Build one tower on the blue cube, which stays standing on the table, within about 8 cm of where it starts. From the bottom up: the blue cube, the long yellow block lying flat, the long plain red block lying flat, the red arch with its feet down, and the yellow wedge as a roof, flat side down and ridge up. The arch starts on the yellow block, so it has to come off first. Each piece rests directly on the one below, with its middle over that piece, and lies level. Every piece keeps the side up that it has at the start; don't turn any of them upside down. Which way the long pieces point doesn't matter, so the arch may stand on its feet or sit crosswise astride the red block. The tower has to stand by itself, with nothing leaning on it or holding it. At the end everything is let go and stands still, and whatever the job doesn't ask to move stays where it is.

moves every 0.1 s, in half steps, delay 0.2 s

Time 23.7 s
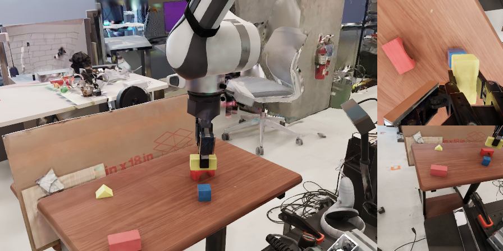C522 R509600436500600496507496400030e562460363

R509496499509500499490
R508496501509500499490
R508496501509500499490
R506496500509500499490
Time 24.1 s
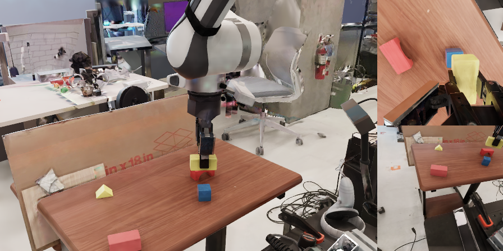C522 R509599436500600496506496400030e562459362

R505496498
R503498499
hold
hold
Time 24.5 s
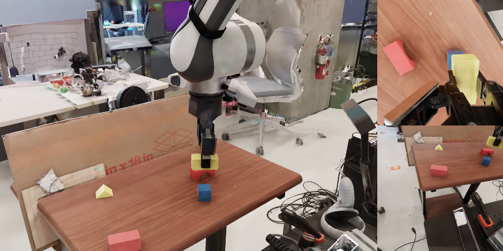C522 R510599435500600500506500400030e563459361

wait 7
R499524502
R497542503
R497554501
R496560500
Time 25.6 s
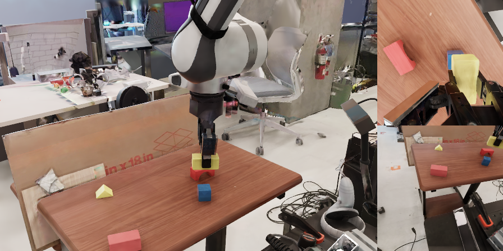C522 R510600436500600501506501400030e563459362

R494546498
R494540500
R492532499
R491528501496502505490
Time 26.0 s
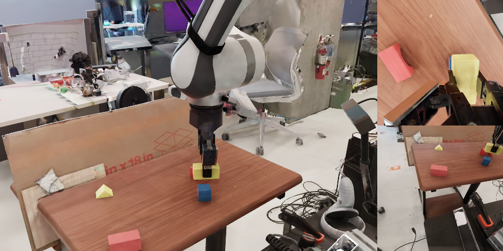C522 R511606436502600501507501400030e559461364

R491528501496502505490
R493528501
R492528503
R492526503
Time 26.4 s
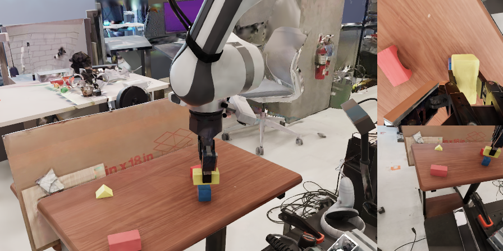C522 R511609435502600501506501400030e558462365

R492522503
R492518503
R492514503
R490510504
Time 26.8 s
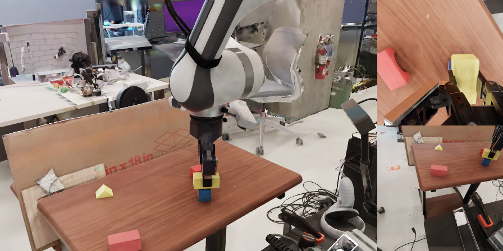C522 R511611435502600501506501400030e556463366

R490508504
R490508504
R494508504
R496506505
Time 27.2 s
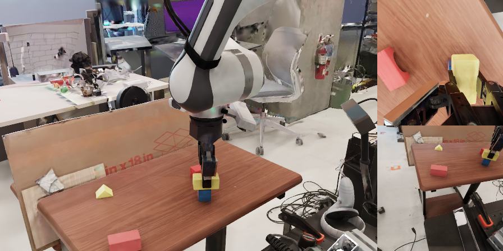C522 R511612435501600501506501400030e556464367

R497504501
hold
hold
hold
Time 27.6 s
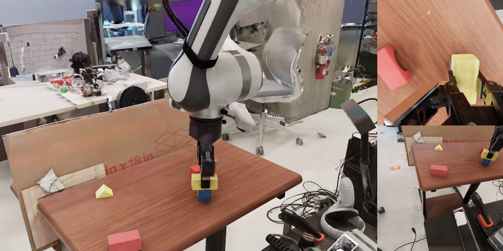C522 R510612436500600500506500400030e556464367

hold
R501502498500500500530
R501502498500500500530
R501502498500500500530
R501502498500500500529
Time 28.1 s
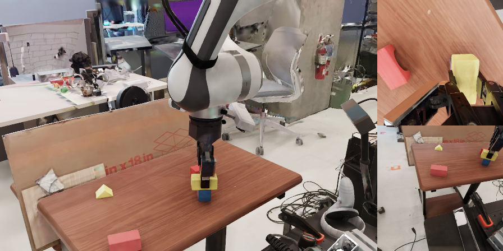C522 R510612436500600500506500400030e556464367

R500500500500500500520
R501496503500500500510
R499496502
R499496502
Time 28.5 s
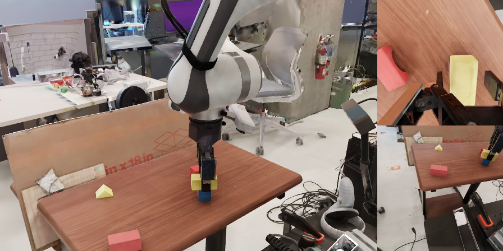C522 R510613435500600499506499400060e555465368

R501496503
R502496501
R502496501
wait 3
R503462499
R503426499
R482424475500496500500
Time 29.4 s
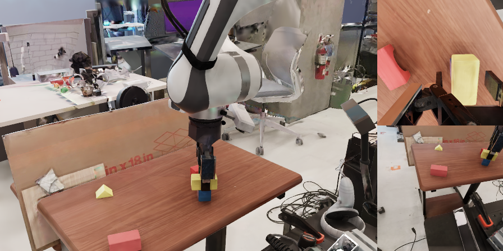C522 R510613436500600500506500400060e556464367

R465432449499492497500
R457454430500490496500
R453478415499490493500
R453494409499490493500
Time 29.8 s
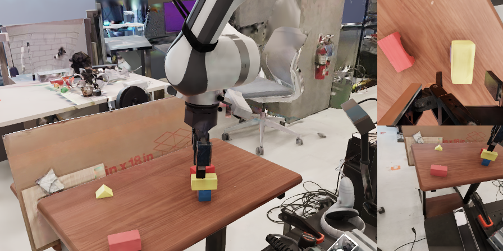C522 R504603434497600500509501400060e559461363

R457500415499492493500
R458500418500492494500
R456500419500490494500
R458498424502490494500
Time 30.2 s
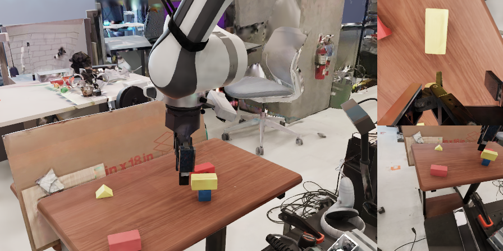C522 R495603423498600499515500401060e558460360

R454500423502490494500
R454502423502490494500
R456504428502492494500
R452506428502492494500
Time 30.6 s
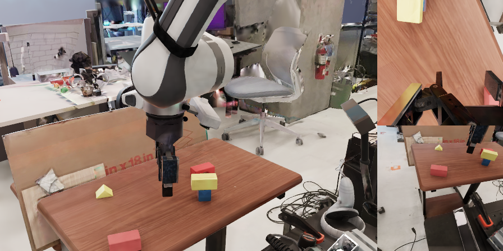C522 R486603412498600499521499402060e556460357

R450510432502492494500
R452512439502492494500
R464512457504494495500
R470516468504494495500
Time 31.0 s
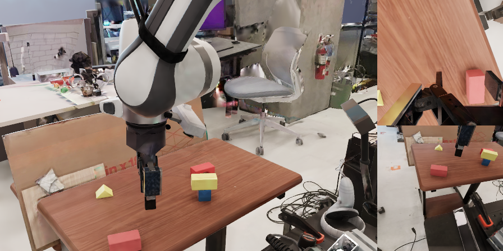C522 R478603401498600498526499403060e554460355

R474520474504496495500
R475520477504496495500
R474520479504498495500
R475520481504498495500
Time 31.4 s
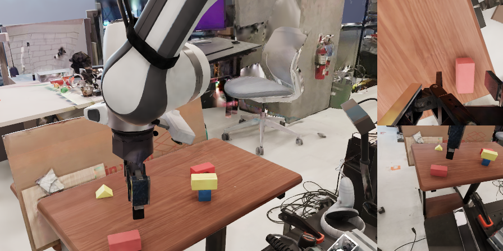C522 R474604396498600498529499404060e552461354

R478518485
R482516486
R484516487503498497500
R484514487
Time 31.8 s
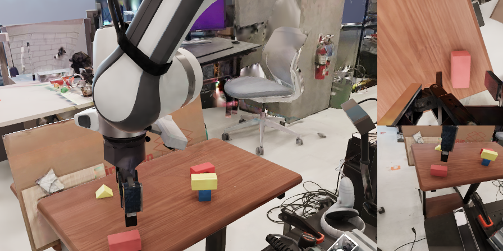C522 R472605393499600498530498405060e550462353

R485514489
R488512493
R491512496505500498500
R494510498506500496500
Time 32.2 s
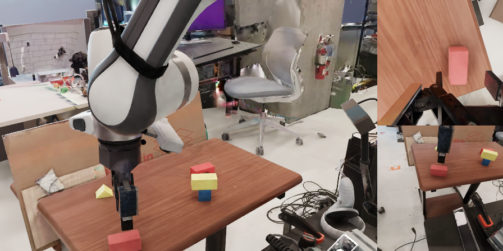C522 R470606391499600498531498405060e549463353

R494510500505500498500
R496510500
R496510500
R496510500
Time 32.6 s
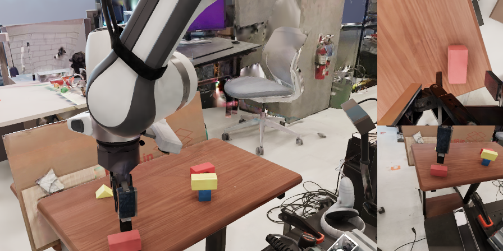C522 R470606391499600498531498405060e549463353

R496508500
R497504501
hold
R501498503
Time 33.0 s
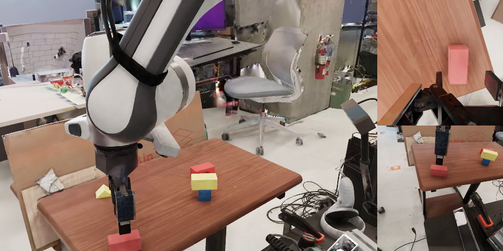C522 R469608391500600500531500405060e548463353

R501498503
hold
hold
hold
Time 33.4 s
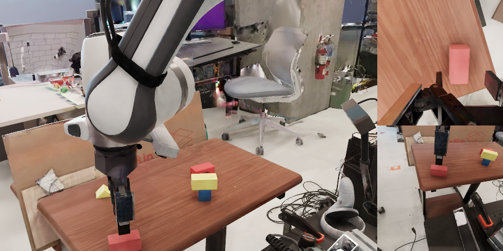C522 R469608391500600500531500405060e547464354

hold
R503518499
R504534500
R504546500
R504546500
R504542500
R503534499
R500528500
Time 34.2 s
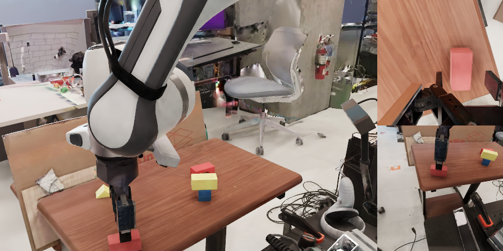C522 R470614391500600500531500405060e545466355

R500524500
R497522501
R497522501
R497520501
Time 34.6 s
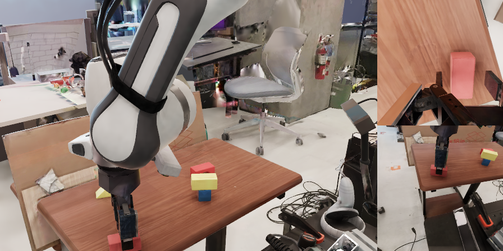C522 R470617391500600501531500405060e542468356

R497516501
R496510500
R496506500
R496504500
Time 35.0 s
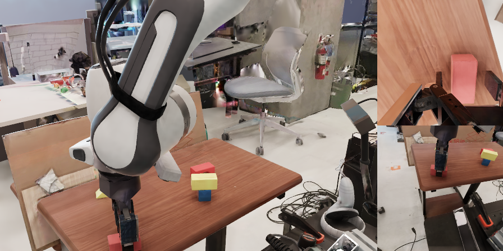C522 R470619391500600501531501405060e541469356

hold
hold
hold
hold
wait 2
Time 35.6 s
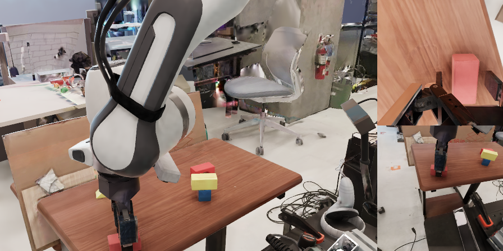C522 R470620391500600501531501405060e541469356

hold
hold
hold
hold
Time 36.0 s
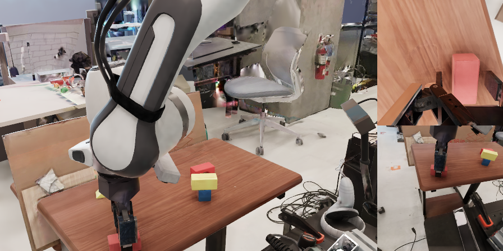C522 R469620391500600500531500405060e540469357

R501498498500500500460
R501498498500500500460
R501498498500500500460
R501498498500500500460
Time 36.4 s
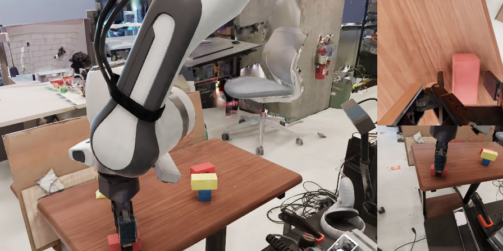C522 R469620391500600500531500405047e541469357

R501498498500500500463
R501498498500500500470
R501498498500500500470
R501500498500500500470
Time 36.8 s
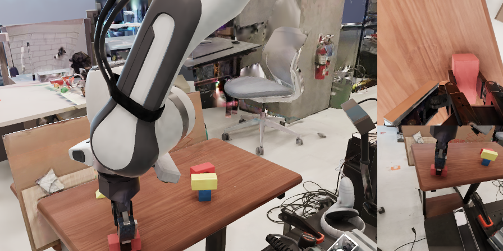C522 R469620391500600500531500405030e541469357

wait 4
R501472498
R501448498
R520434519500504500490
R543430537499508497490
R564436548498510495490
R579446559498512495490
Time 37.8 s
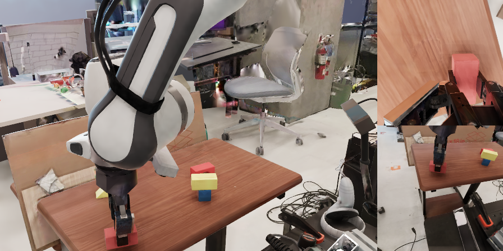C522 R468614393498600501530502405030e544467356

R587454562498512495490
R584460559498510495490
R584462559497510497490
R582462558495512496490
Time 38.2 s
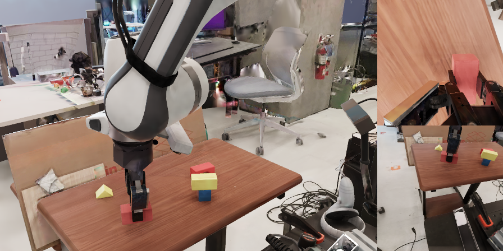C522 R477608404498600502525502403030e550463357

R581464555495512496490
R580464557497512497490
R582464558497510497490
R579466554497510497490
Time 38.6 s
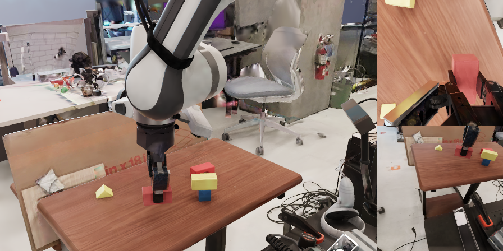C522 R486605414499600501519502402030e555461358

R581468555495510496490
R579470554495510496490
R574472550495510496490
R557476535497508497490
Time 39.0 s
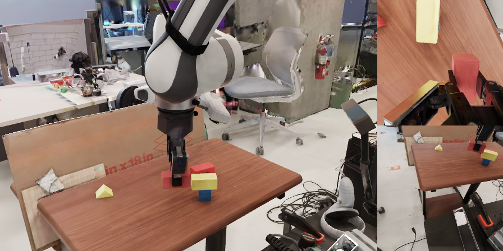C522 R496602424499600502514502401030e559460359

R549480527496508498490
R543484522496506498490
R542488519494506498490
R540488519495504496490
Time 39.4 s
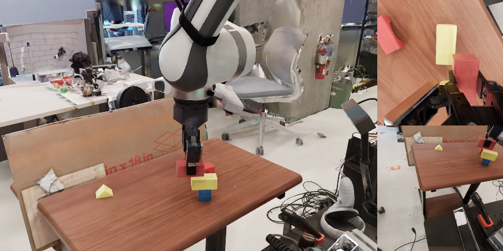C522 R502600430499600502510502401030e562459361

R534488516495504496490
R529488514497504497490
R527488513
R527488513
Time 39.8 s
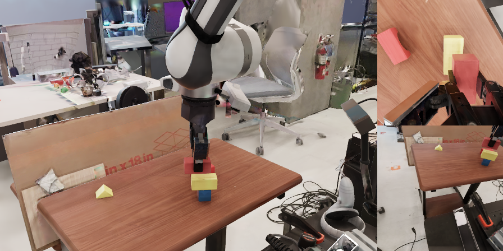C522 R506600433499600502508502400030e563459361

R526488515
R524488514496502498490
R520488510
R515488506
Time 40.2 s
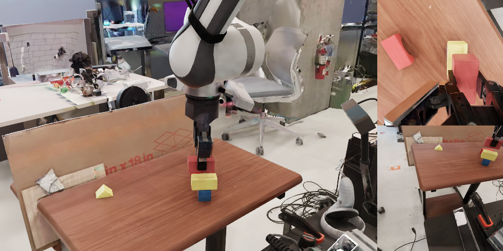C522 R508600435499600502507502400030e563459362

R512488503
R511488500
R509488499
R506492500
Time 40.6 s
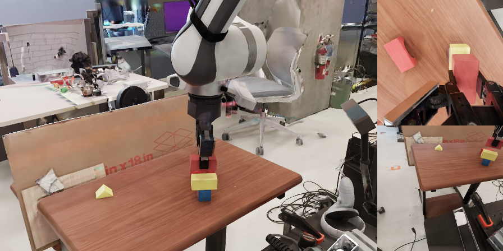C522 R509599436499600501507501400030e564459362

R504494500
hold
hold
hold
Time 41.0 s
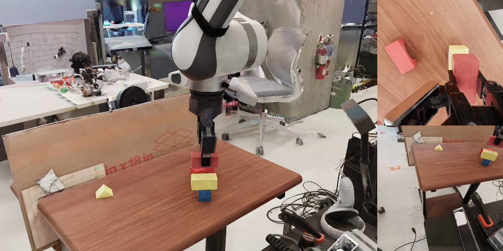C522 R510598436499600500506500400030e564458362

hold
R500514500
R500524500
R498530499
R498536499501502498490
R497530501
R494530504
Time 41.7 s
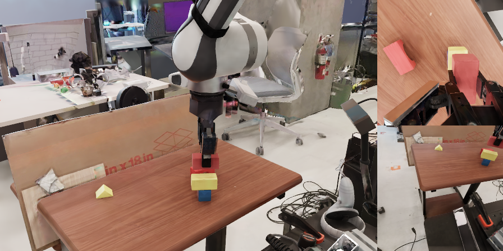C522 R511599435500600499506499400030e564459362

R491530507
R488530508
R488530508
R487528510
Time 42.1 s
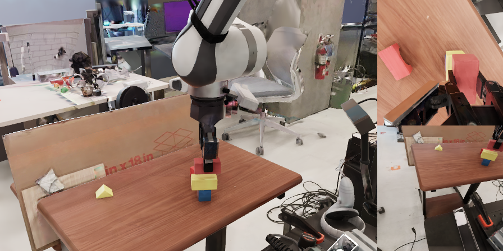C522 R512602435502600498506498400030e563460363

R485524509
R485520509
R485516509
R485514509505502504490
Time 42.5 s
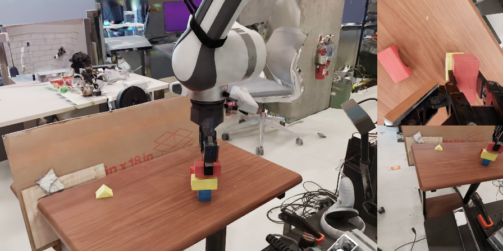C522 R512603435502600498506498400030e562460364

R485514509505502504490
R489514506
R494512504
R498506504
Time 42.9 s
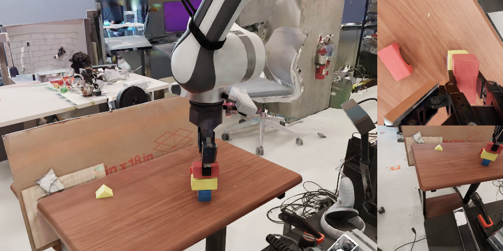C522 R510604435501600500506500400030e561461364

hold
hold
hold
hold
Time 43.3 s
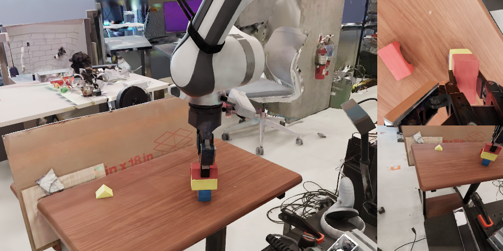C522 R510605436500600500506500400030e561461365

hold
R500500500498500499530
R500500500498500499530
R500500500498500499530
R501500498498500499522
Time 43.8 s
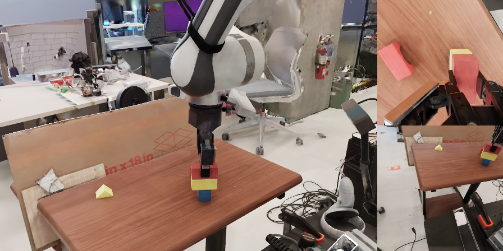C522 R510605436500600500506500400037e561461365

R499498497500500500513
R499496497
R499496497
R501496498
